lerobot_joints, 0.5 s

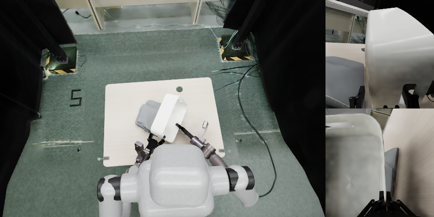R joints -20 26 -25 -85 85 6 27, 347 -79 61, 74 65 -16, 0 -23 -97, 3. L joints 43 10 15 -101 -14 -20 -23, 276 46 119, 80 -59 -10, -53 -78 35, 70. Camera 22 39 1296, 34 -2 -94, -7 -100 0
{"right_j1.pos": -20.1, "right_j2.pos": 26.4, "right_j3.pos": -24.8, "right_j4.pos": -85.2, "right_j5.pos": 85.5, "right_j6.pos": 6.5, "right_j7.pos": 27.1, "right_grip.pos": 5, "left_j1.pos": 43.0, "left_j2.pos": 9.8, "left_j3.pos": 15.2, "left_j4.pos": -101.4, "left_j5.pos": -13.9, "left_j6.pos": -20.2, "left_j7.pos": -23.2, "left_grip.pos": 100}

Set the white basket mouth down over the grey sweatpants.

{"right_j1.pos": -20.1, "right_j2.pos": 26.4, "right_j3.pos": -24.8, "right_j4.pos": -85.2, "right_j5.pos": 85.5, "right_j6.pos": 6.4, "right_j7.pos": 27.0, "right_grip.pos": 0, "left_j1.pos": 43.0, "left_j2.pos": 9.7, "left_j3.pos": 15.5, "left_j4.pos": -101.7, "left_j5.pos": -13.8, "left_j6.pos": -19.9, "left_j7.pos": -22.9, "left_grip.pos": 27}
